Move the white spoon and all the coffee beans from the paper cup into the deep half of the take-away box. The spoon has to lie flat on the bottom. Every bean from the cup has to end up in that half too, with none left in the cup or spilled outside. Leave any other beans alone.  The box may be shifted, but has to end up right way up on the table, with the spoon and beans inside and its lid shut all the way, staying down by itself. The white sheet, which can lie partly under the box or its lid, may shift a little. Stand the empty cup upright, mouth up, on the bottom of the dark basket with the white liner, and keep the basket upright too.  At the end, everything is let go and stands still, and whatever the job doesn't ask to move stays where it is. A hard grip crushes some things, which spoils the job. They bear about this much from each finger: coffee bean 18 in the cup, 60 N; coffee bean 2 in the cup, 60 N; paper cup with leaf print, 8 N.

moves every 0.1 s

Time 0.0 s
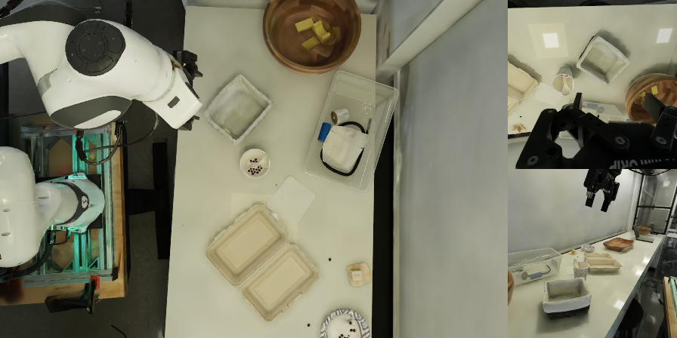C585 R471687304521597510510487599089e348609248

R509510494499499498484
R519520487498497497484
R528529481498496496487
R525526481498496496500
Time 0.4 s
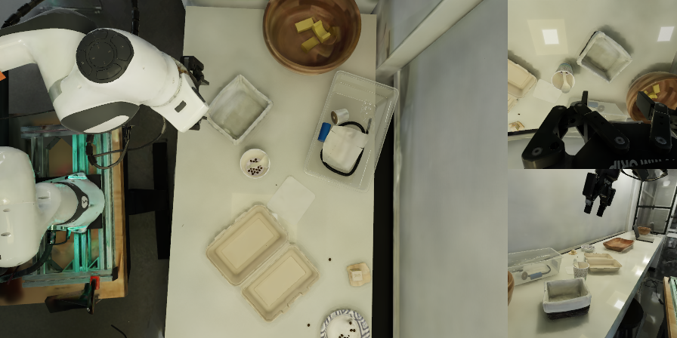C585 R475691302523597510508488599072e351608249

R527528478497496496500
R528528478497495495500
R531531476496495494500
R525525480497496495500
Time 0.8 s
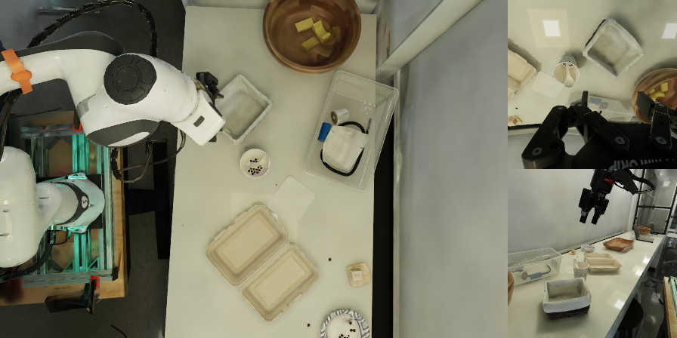C585 R482700297526596509504489599072e357607250

R525526479497495496500
R527526478497495495500
R531529475496494494500
R525524479497495495500
